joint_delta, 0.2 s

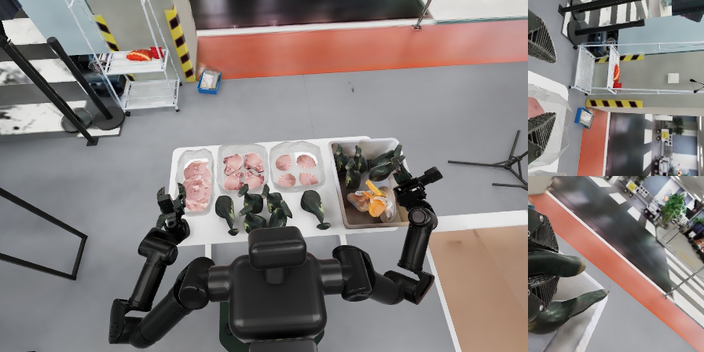R joints 7 -43 -41 -101 -99 39 -30, 520 -601 291, 91 -19 -38, -41 -65 -64, 23. L joints 38 47 30 -142 63 24 39, 455 422 282, 93 25 -27, 26 -97 -1, 57. Camera -132 31 1374, 49 -2 -87, -5 -100 -1

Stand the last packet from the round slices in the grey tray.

R500502516528527492542477 L500500500500500500500501
